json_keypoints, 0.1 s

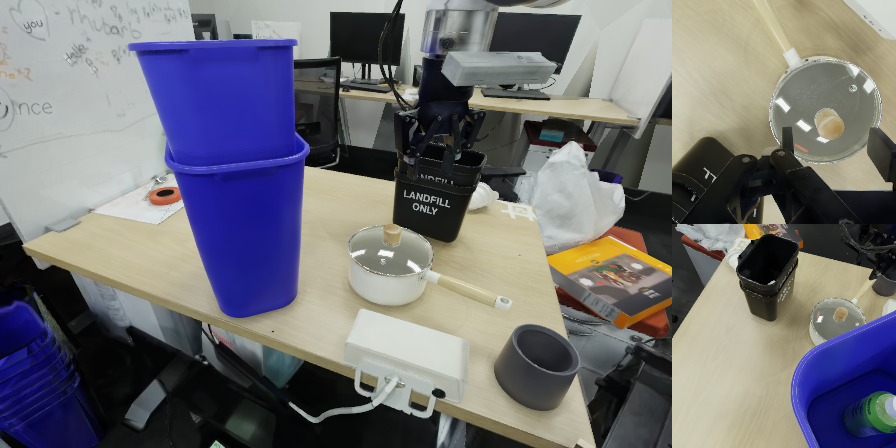R 544 81 264, 0 0 -100, 37 93 0, 59. Camera 260 508 465, 66 -54 -53, -62 -78 2
{"arm": {"points": [544.0, 80.6, 383.8, 529.4, 44.0, 263.8, 558.4, 117.4, 263.8]}}

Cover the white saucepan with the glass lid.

{"arm": {"points": [546.1, 80.5, 383.2, 531.3, 44.2, 263.2, 560.2, 117.1, 263.2]}}
